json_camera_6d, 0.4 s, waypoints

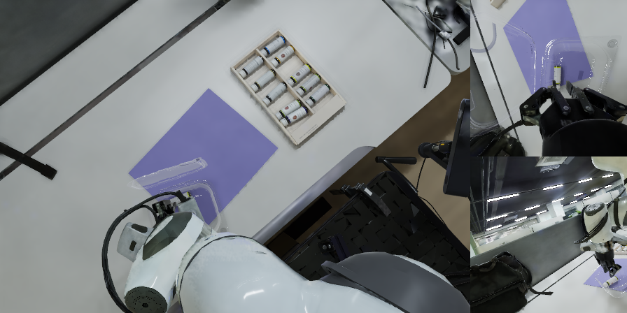R -150 138 909, -2 -29 96, 37 89 27, 27. Camera 1001, 0 -12 -99
{"arm": {"position": [-0.150, 0.138, 0.909], "rotation": [0.930, -0.357, -0.085, 0.366, 0.889, 0.275], "gripper": 0.027}}

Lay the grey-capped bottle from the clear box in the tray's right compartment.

{"arm": {"position": [-0.151, 0.129, 0.950], "rotation": [0.926, -0.368, -0.080, 0.376, 0.885, 0.274], "gripper": 0.027}}
